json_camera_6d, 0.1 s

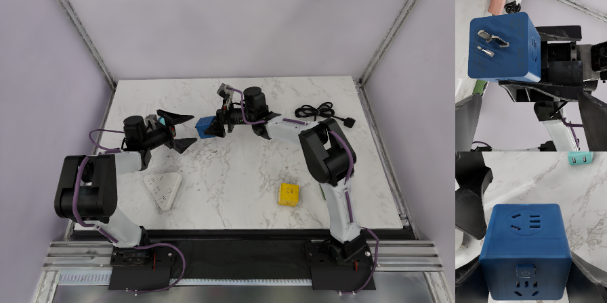R -63 -92 903, -96 -1 28, 23 -60 77, 60. L -128 -79 865, 72 -44 54, -4 -80 -60, 86. Camera 855, -3 -50 -87
{"right": {"position": [-0.063, -0.092, 0.903], "rotation": [-0.163, -0.803, -0.573, 0.230, -0.596, 0.769], "gripper": 0.060}, "left": {"position": [-0.128, -0.079, 0.865], "rotation": [-0.691, -0.412, 0.594, -0.039, -0.800, -0.599], "gripper": 0.086}}

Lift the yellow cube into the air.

{"right": {"position": [-0.006, -0.087, 0.898], "rotation": [-0.314, -0.779, -0.542, 0.275, -0.621, 0.734], "gripper": 0.018}, "left": {"position": [-0.105, -0.065, 0.850], "rotation": [-0.618, -0.574, 0.537, 0.069, -0.720, -0.691], "gripper": 0.085}}
